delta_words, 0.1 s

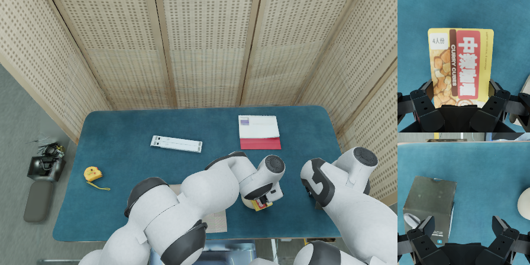R 475 987 293, 0 100 0, -100 0 -1, 85. L 240 1093 317, 0 100 0, -93 0 -37, 75. Camera 1170, -2 87 50, 100 2 0

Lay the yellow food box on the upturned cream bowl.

R right 0 open 1 L left 2 up 4 near 1 tipnear 1 open 10
